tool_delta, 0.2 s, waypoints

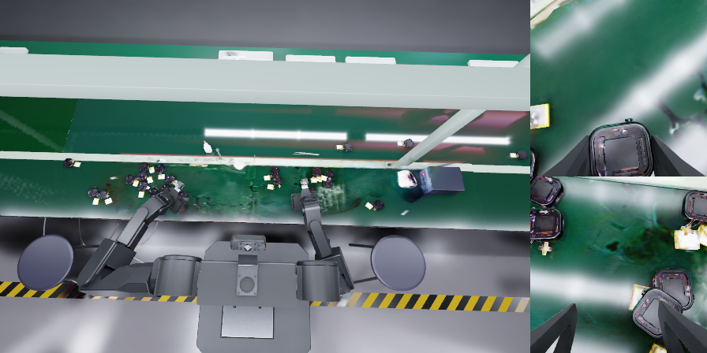R 173 1200 325, -9 82 57, 99 1 15, 64. L -368 1216 320, 35 83 44, 75 3 -66, 47. Camera 1261, 1 95 33, 100 -1 0

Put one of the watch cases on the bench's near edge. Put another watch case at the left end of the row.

R491511497490500518509 L483491514501499498488
